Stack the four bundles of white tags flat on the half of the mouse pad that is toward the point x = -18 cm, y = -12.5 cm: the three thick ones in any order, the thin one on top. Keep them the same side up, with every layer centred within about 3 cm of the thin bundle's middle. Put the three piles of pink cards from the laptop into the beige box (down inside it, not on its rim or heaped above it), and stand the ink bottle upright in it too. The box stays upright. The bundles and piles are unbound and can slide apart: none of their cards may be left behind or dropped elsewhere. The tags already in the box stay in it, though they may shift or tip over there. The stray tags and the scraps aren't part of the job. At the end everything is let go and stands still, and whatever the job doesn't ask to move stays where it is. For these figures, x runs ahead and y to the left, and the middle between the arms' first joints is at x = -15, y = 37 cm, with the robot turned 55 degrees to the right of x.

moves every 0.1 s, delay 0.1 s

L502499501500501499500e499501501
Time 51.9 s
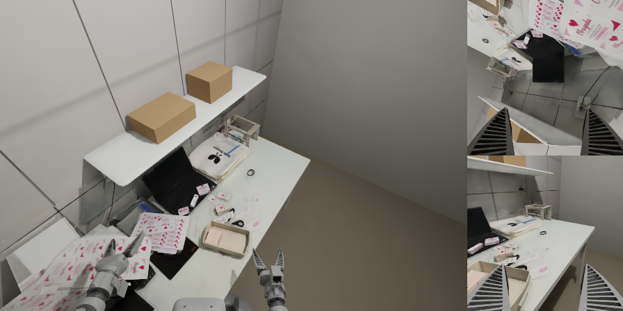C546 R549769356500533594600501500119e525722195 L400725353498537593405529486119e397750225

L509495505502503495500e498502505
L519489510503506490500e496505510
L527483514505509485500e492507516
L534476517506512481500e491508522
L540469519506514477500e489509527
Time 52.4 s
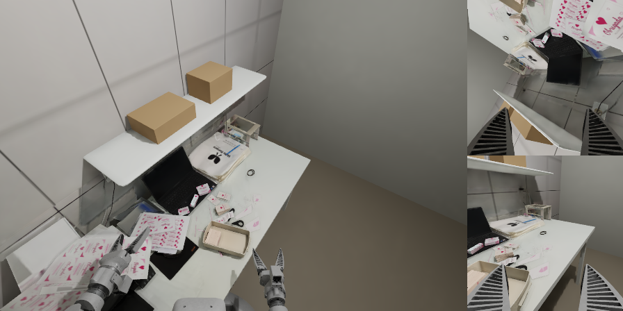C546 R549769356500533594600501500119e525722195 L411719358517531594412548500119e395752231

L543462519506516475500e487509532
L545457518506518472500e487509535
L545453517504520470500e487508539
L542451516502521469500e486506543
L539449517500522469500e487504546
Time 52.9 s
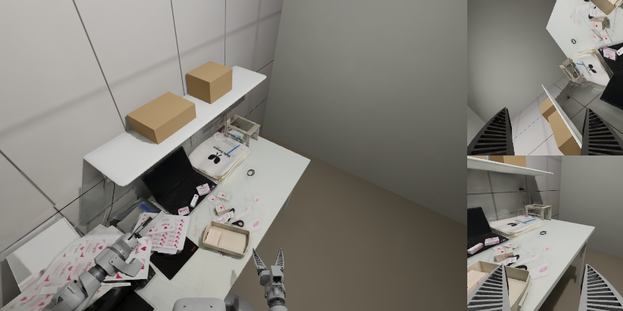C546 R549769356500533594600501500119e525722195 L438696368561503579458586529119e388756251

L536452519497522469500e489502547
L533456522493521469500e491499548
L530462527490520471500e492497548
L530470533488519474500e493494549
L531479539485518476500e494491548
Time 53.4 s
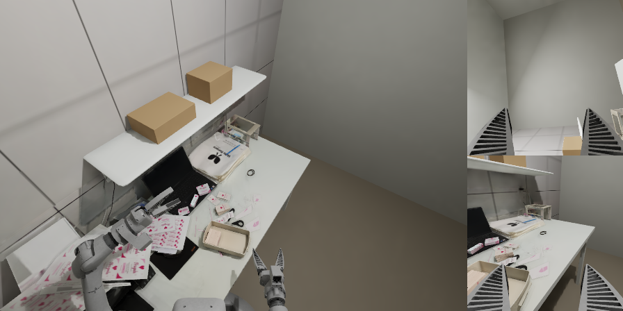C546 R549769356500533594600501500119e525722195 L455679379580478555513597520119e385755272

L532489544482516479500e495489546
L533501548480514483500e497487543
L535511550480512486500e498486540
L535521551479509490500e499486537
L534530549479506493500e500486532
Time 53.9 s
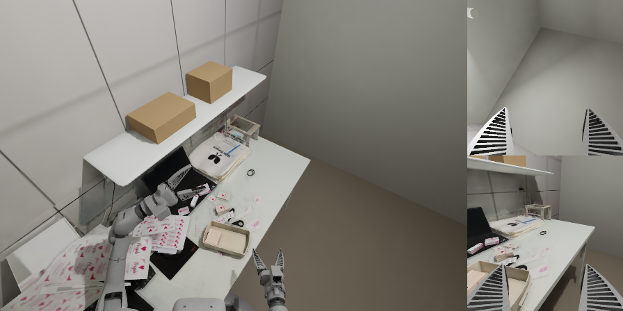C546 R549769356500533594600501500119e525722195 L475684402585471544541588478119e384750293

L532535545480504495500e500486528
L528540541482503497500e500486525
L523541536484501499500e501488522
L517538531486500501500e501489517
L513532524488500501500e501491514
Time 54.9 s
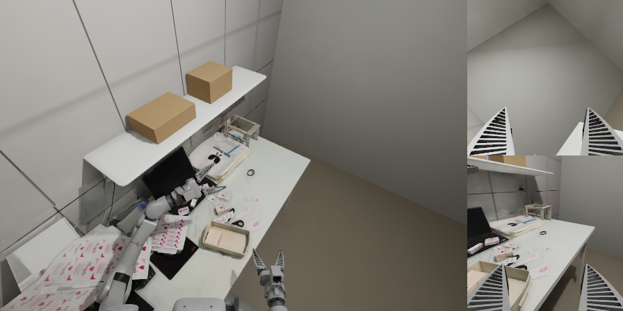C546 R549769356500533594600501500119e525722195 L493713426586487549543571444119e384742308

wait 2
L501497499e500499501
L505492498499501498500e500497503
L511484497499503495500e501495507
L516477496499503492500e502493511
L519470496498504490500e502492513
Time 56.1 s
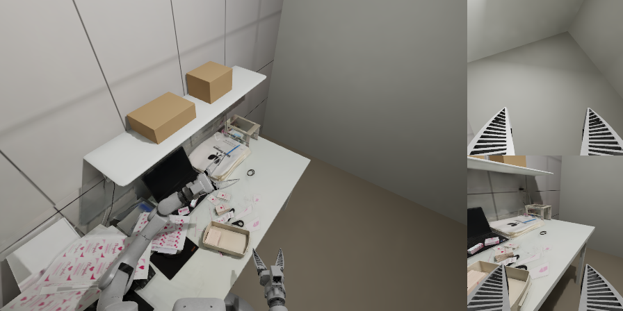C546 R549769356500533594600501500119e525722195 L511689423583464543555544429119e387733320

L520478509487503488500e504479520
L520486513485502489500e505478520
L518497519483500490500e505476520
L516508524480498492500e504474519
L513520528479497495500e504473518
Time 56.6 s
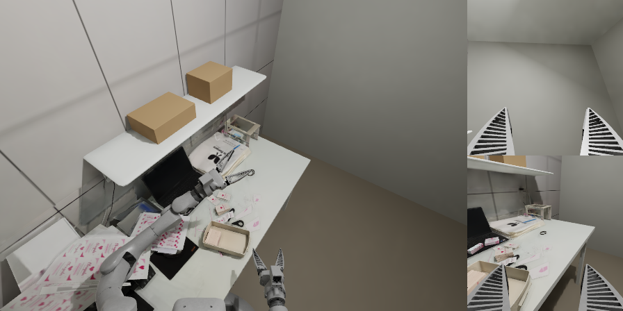C546 R549769356500533594600501500119e525722195 L520689431577464553559510420119e390723329

L509534530477495497500e504473517
L502549533476493500500e503473515
L495560532476491503500e503472513
L485570530475489505500e502472512
L474577526475488507500e501472510
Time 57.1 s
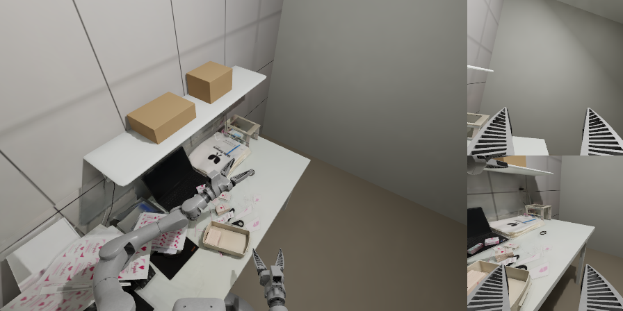C546 R549769356500533594600501500119e525722195 L520722447568495573570474434119e392711336

L463582521476486509500e501473508
L452584515477485511500e500474507
L442582507477484512500e500475505
L433578500478483513500e499476504
L427572493480484514500e499477503
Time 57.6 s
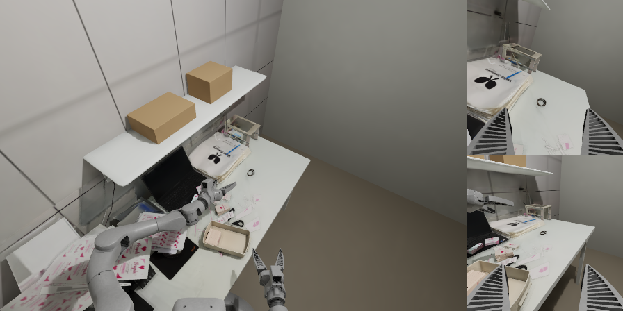C546 R549769356500533594600501500119e525722195 L492770452540543581590468472119e392699339

L424563486481484514500e498478501
L423553482483484513500e497480500
L426545477485486512500e497482500
L430537475486487511500e497484499
L438527475488488510500e497486499
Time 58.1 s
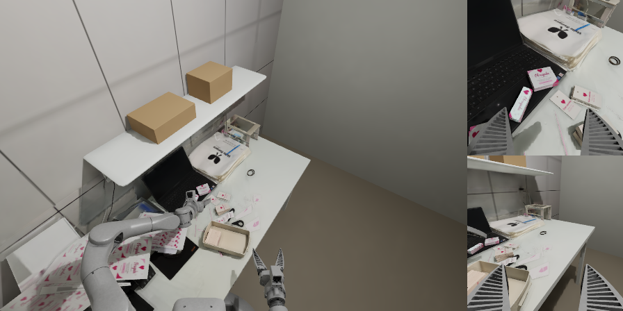C546 R549769356500533594600501500119e525722195 L449803438502575566599489509119e391690340

L448520476490490508500e498488499
L458514479492492506500e498490499
L471508486494495505500e498493499
L484504492497497503500e499496499
L494502496e500498500
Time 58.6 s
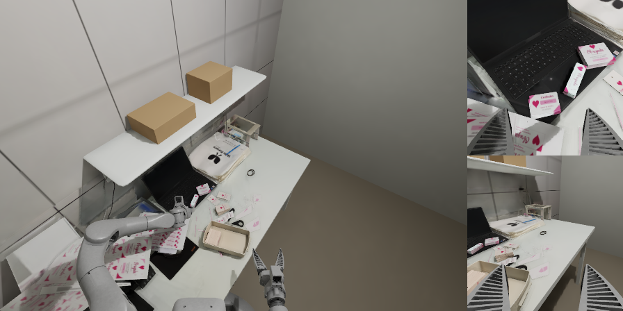C546 R549769356500533594600501500119e525722195 L432809430488581557598499521119e390686339

hold
hold
hold
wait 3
L500504504500500500481
L500507508500500500481
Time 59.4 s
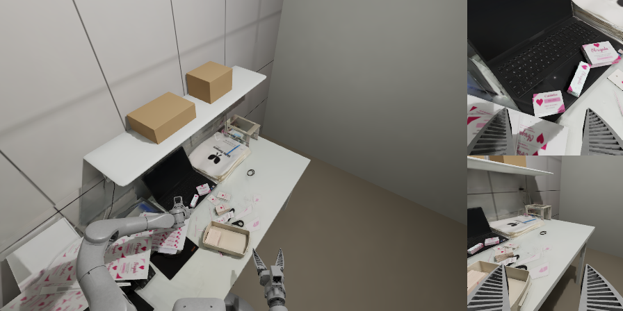C546 R549769356500533594600501500119e525722195 L432809431488581557598500522108e391686340

L500510508499501500493
L501511506e511498506
L501509506e512497506
L502503509501500499487
L502503508501500499487
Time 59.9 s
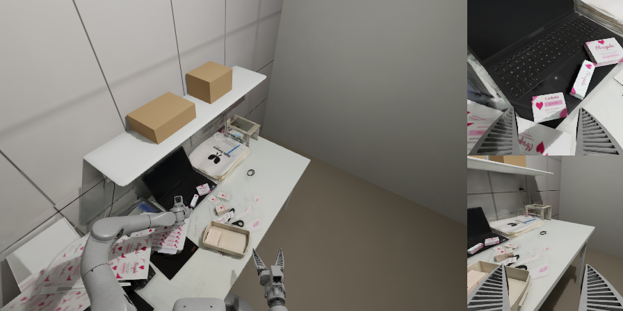C546 R549769356500533594600501500119e525722195 L431813434488582557598499521093e395686342

L500506505500500500494
L501507503e510499504
L502507502e510498504
L502501507
L502502506
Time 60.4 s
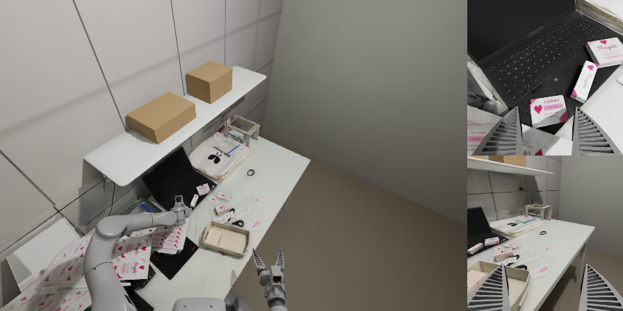C546 R549769356500533594600501500119e525722195 L431816436488581557598500521085e398686344

L501504503
L501506501
L501505501
L501505499
L502505499e507497503
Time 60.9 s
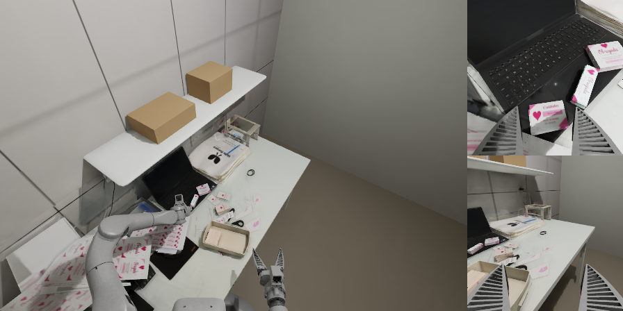C546 R549769356500533594600501500119e525722195 L431817438488581557598500522085e400687344

L502505499e507497503
L503499505
L502500504
L501502502
L501503501
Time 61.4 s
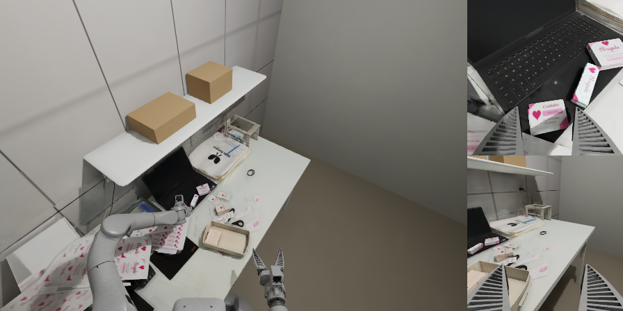C546 R549769356500533594600501500119e525722195 L431818438488581557598500521085e402687345

L501504500
L502504500
L502504500
L502504499500501500495
L502504498500501500495
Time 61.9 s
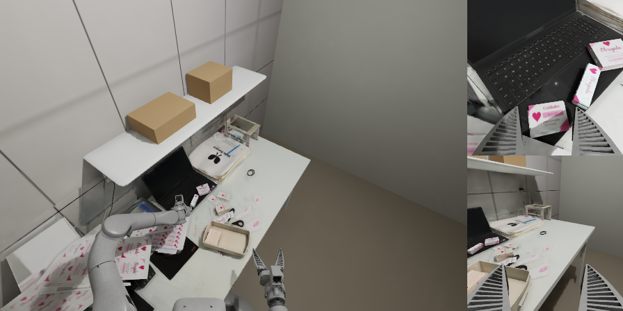C546 R549769356500533594600501500119e525722195 L430819439488581557598500521084e403687345

L502504499e505498502
L502503500e505497502
L503498503
L502498502
hold
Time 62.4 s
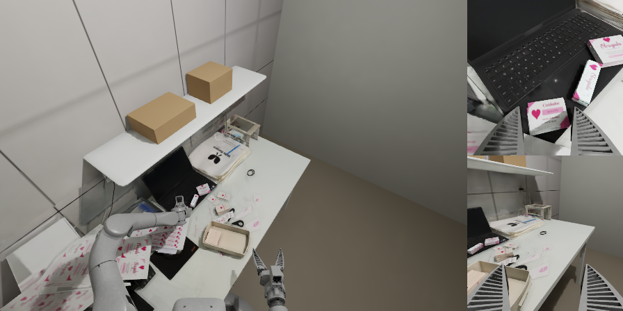C546 R549769356500533594600501500119e525722195 L431820438488581557598500521081e404687346

L501500501
L501501501
L500502500
L500502499
L500503499
L500503499
L500503499
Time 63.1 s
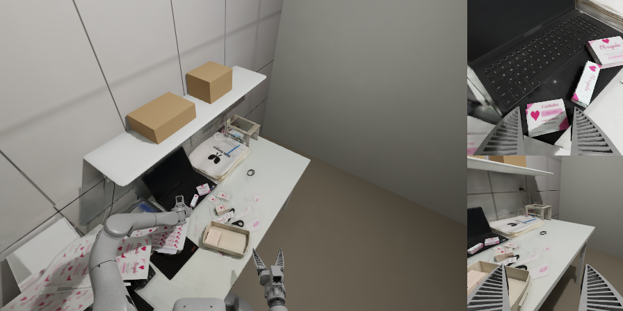C546 R549769356500533594600501500119e525722195 L431820439488581557598500521081e404687346

L500503499
L500503499
L500502500
hold
L500502500
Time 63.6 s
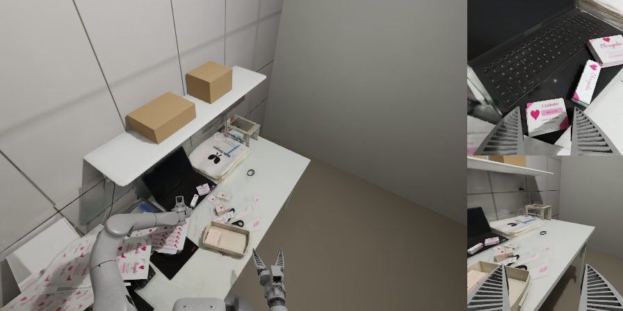C546 R549769356500533594600501500119e525722195 L431821439488581557598500521081e404688346

hold
hold
L500500500
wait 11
L500500500500500500464
L500500500500500500464
L498498500500500500483
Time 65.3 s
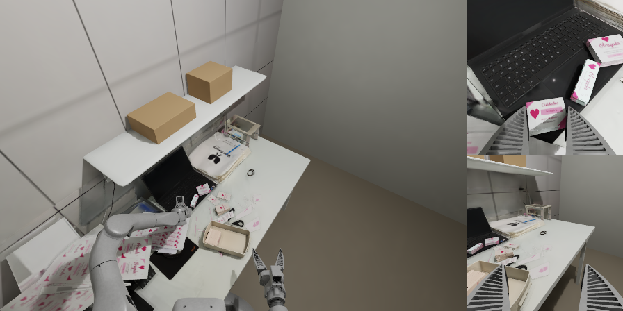C546 R549769356500533594600501500119e525722195 L431821439488581557598499521062e404688346

L499498500500500500484
L499498500500500500484
L499499500500500500484
L499497502
L499495503
L499489504
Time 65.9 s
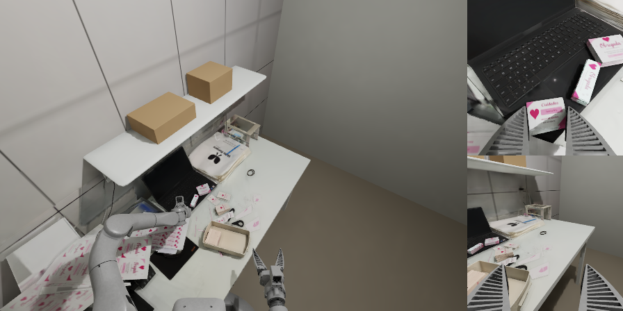C546 R549769356500533594600501500119e525722195 L431820439489581557598499520062e403686345

L499484504
L499476502
L500470499
L501466495
L502465492e492472493
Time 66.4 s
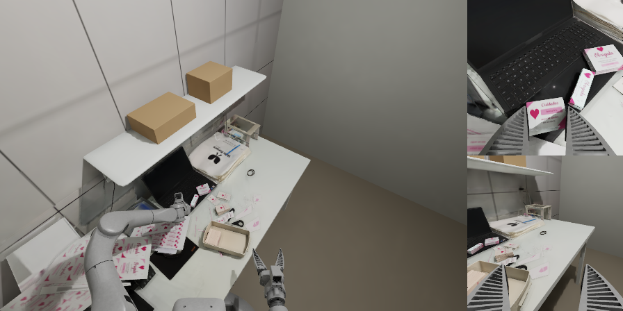C546 R549769356500533594600501500119e525722195 L431809437489582557598500520062e401680344

L501477496e498480496
L500487503
L499496502
hold
hold
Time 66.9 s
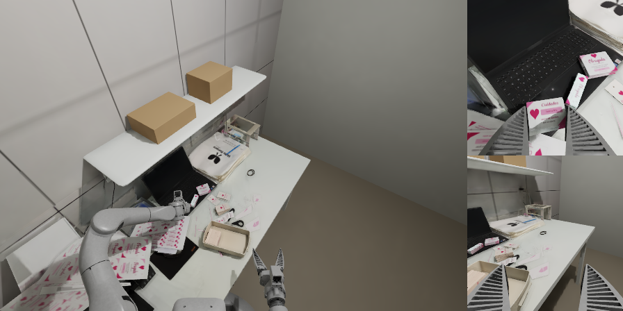C546 R549769356500533594600501500119e525722195 L432804437489581557598499520062e401674343

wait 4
L530499497501508500490e508499503
L604496481501530500490e527494509
L680494446502554500490e547489513
L626497454501538500490e534492508
L620501424499540500490e538492506
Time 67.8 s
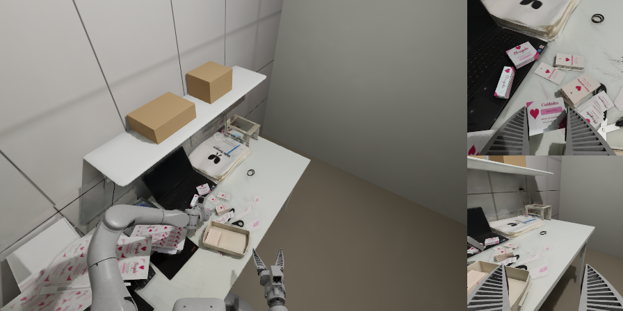C546 R549769356500533594600501500119e525722195 L479803422518580557596499472061e412672346

L632502393499550501490e545491504
L586503420498533501490e532494502
L540503451499518501490e519497500
L520501476500510501490e509498500
L509501488500505501490
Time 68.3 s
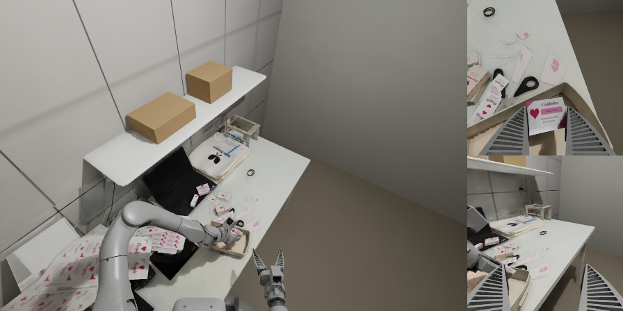C546 R549769356500533594600501500119e525722195 L516804390541582540571499430061e424669347

L503499499
hold
hold
hold
hold
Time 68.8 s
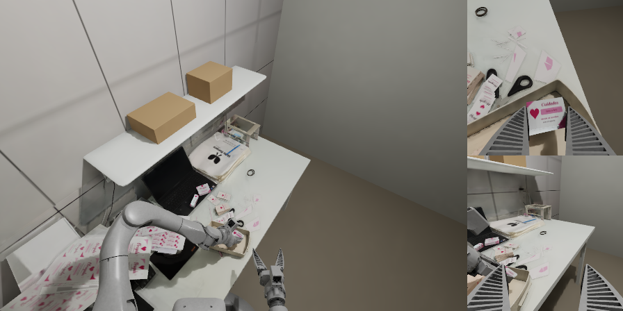C546 R549769356500533594600501500119e525722195 L517804390542582540570499429061e425669347

hold
hold
L500506500
L500512500
L500516499
L500515499
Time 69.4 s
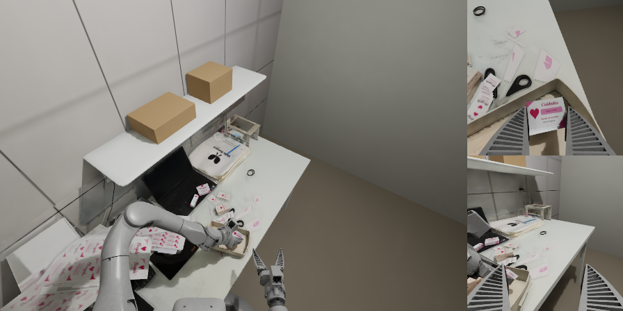C546 R549769356500533594600501500119e525722195 L517807390542582540570500428061e426672348

L500514499
L500515500
L500516499
L500516498
L501513499
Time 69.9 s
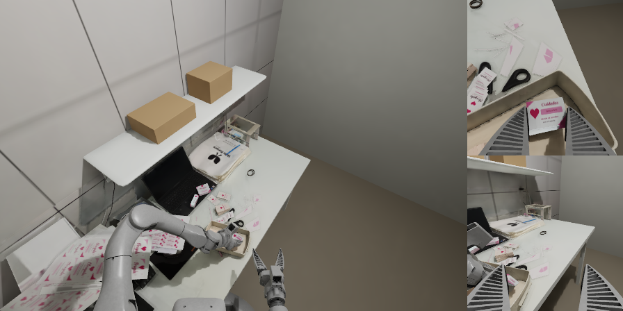C546 R549769356500533594600501500119e525722195 L517815390541582541570500429061e428677349

L501513499
L500515499
L500515499
L501511499
L501509499
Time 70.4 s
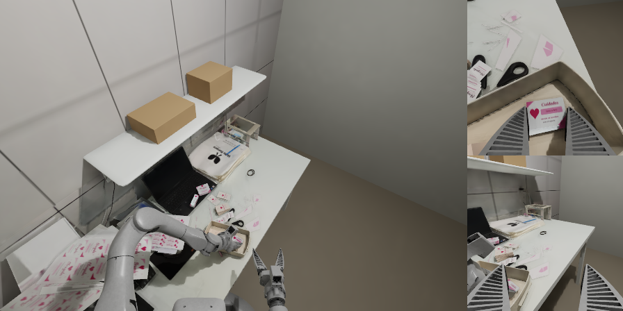C546 R549769356500533594600501500119e525722195 L517821389541582540570500429061e430682349

L500505499
L500502499
L500501500500500499524
L500501500500500499524
L499501500500500500518
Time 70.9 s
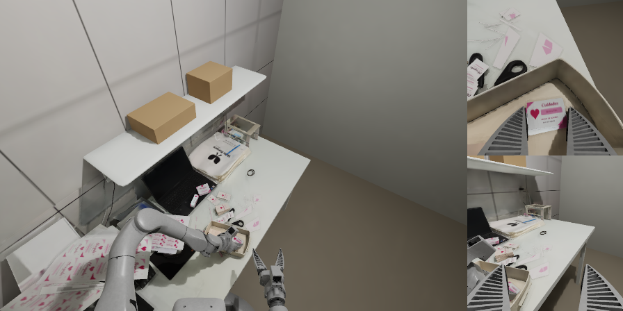C546 R549769356500533594600501500119e525722195 L517822389542581540570500428082e430683349

hold
hold
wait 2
L500490500
L499481499
L497471499
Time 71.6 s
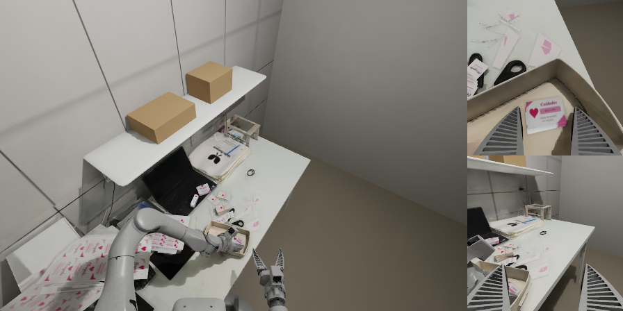C546 R549769356500533594600501500119e525722195 L517818388542581540569500428083e428679349

L495467499
L493463498500499500473
L490462496500499500473
L493476498500499500489
L497491502
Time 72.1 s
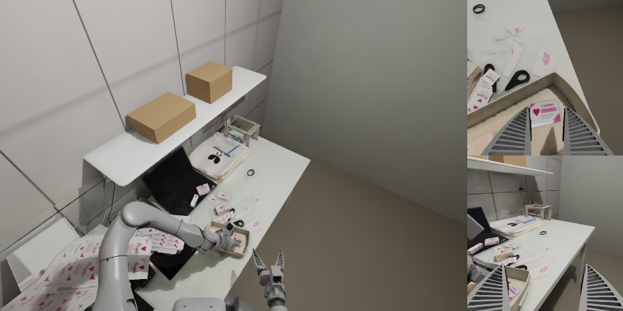C546 R549769356500533594600501500119e525722195 L514804386542581540570499428055e423670347

hold
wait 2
L496498512501497499500e494503500
L482497541504491494500e480512501
L459499573508484490500e462525500
L428503593511477488500e448535495
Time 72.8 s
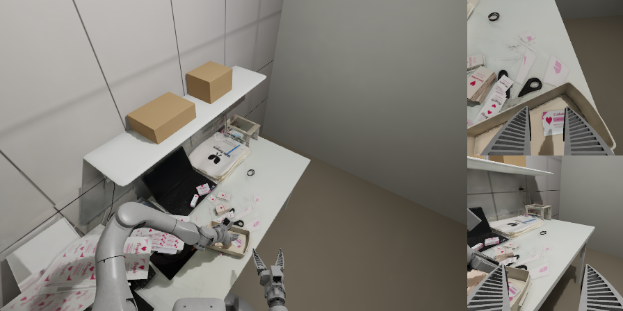C546 R549769356500533594600501500119e525722195 L507802403543575550577498437055e414673346

L395509593512474489500e441541488
L371516578512475492500e440541481
L365519555512477496500e446537476
L382518531509482499500e458530476
L423514512505489500500e473519483
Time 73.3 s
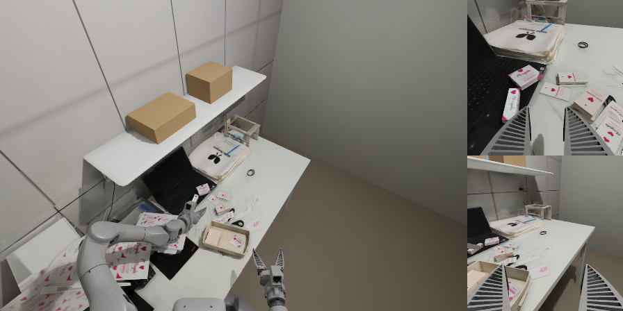C546 R549769356500533594600501500119e525722195 L450806438525557579596498471055e391689340

L466508502502496500500e489508492
L493504498
hold
hold
hold
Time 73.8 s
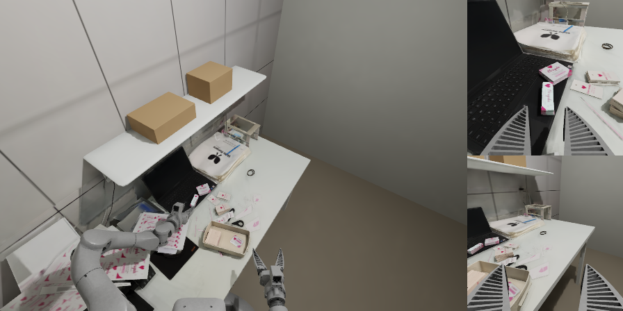C546 R549769356500533594600501500119e525722195 L442808439522555580597499474055e387693337

L502504504
L503508508
L505511509
L505512508
L504508504
L504509505
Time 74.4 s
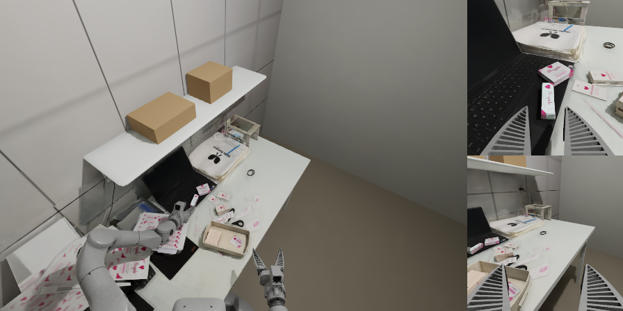C546 R549769356500533594600501500119e525722195 L443812443522555580596499474055e390696339

L504511508
L504513507
L504512506
L504512505
L503513504
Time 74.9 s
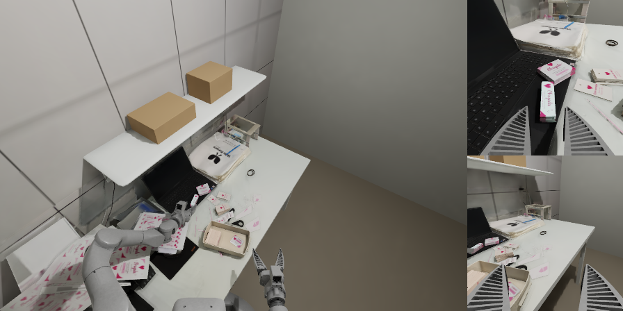C546 R549769356500533594600501500119e525722195 L444817447522555581596499474055e394700340

L502510502
L502507500
L502503499500499500481
L501502499500499500481
L501501500499500500464
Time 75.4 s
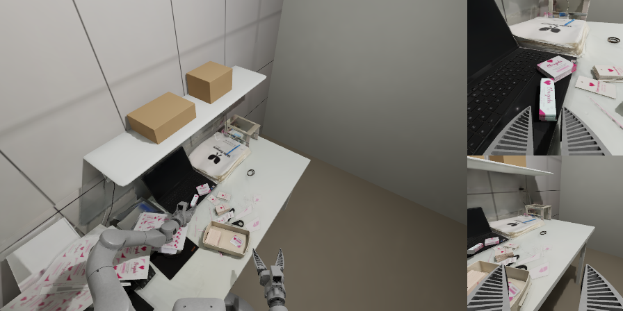C546 R549769356500533594600501500119e525722195 L444820448522555581597500474035e396703341

L501501500499500500474
L501501500500500500485
L500501499500500499486
L500501500500500500486
L500498500
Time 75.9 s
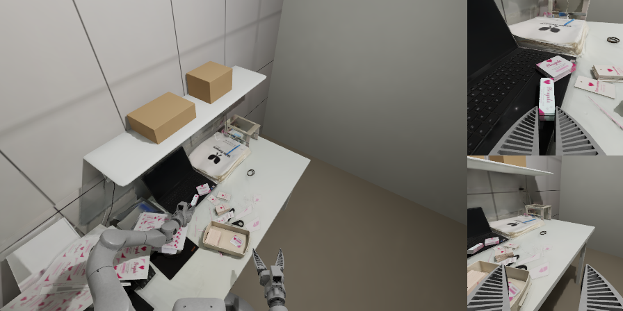C546 R549769356500533594600501500119e525722195 L444820448522555580597499474024e396702341

L500495500
L499488498
L497482497
L497476496
L497471496
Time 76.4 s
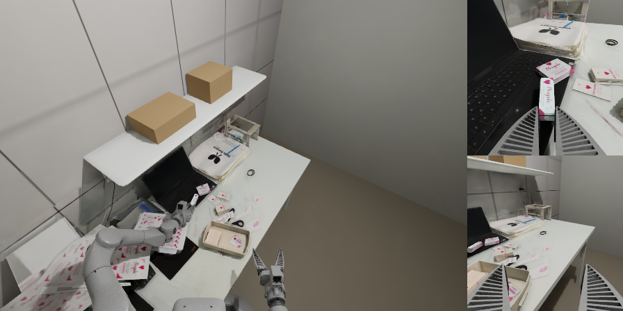C546 R549769356500533594600501500119e525722195 L445814446522556580597499474024e393697340

L497469496
L496468497
L497480499
L498491501
hold
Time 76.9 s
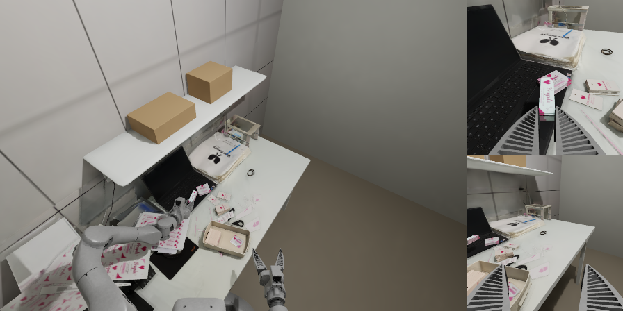C546 R549769356500533594600501500119e525722195 L444803444522555580597499474024e388690338

hold
hold
L504502503500499500490
L509503505
L514505506500498500490
L513507506
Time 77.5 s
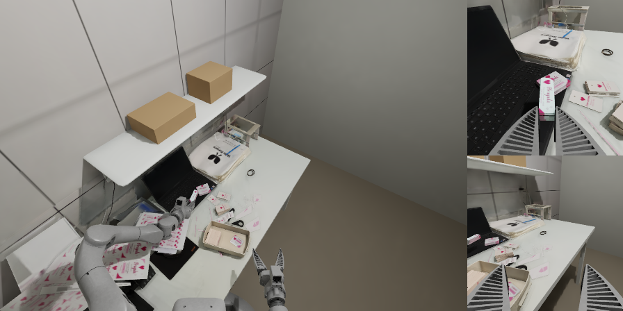C546 R549769356500533594600501500119e525722195 L446804446520555581597500476024e390691339

L511505503500499499490
L509504503500498499490
L511504506500497499490
L514505506500497499490
L514506505
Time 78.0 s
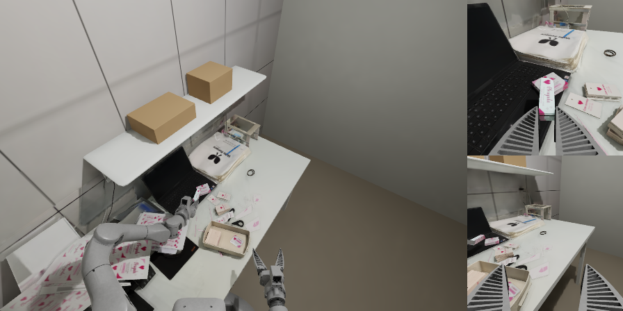C546 R549769356500533594600501500119e525722195 L452806449518555582598500479024e397694343

L515506505499498500490
L514506506499497500490
L515507505
L511507503500499499490
L510506503500498499490
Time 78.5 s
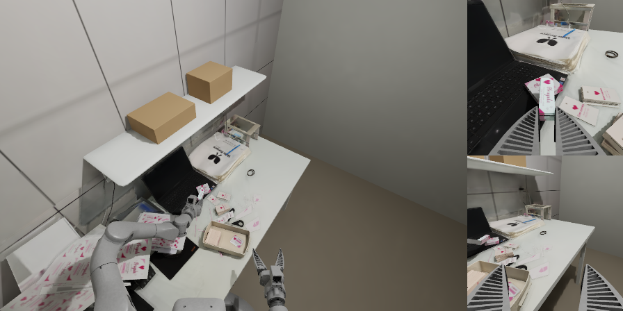C546 R549769356500533594600501500119e525722195 L458808452515555582598500482024e403697345

L511505505500497500490
L514505506500497500490
L515506505499497499490
L515507504499497499490
L514507504
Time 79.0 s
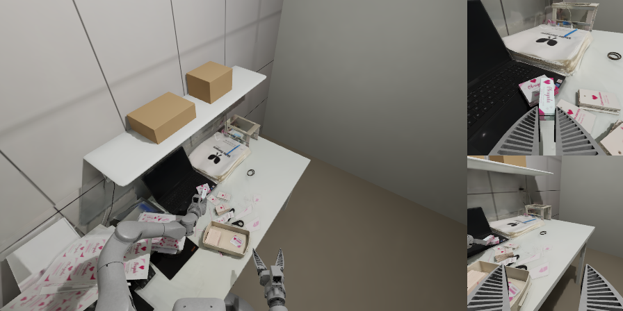C546 R549769356500533594600501500119e525722195 L463810455511555583599499487024e410700346

L514508504500498500490
L511507503
L513507503499498499490
L513506505
L515506504
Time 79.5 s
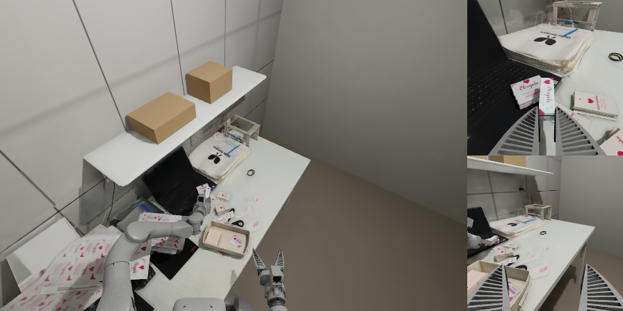C546 R549769356500533594600501500119e525722195 L469812458509555583600499490024e418704347

L514507504500499500490
L515507504
L513507502499499500490
L512508502
L513510504499499499490
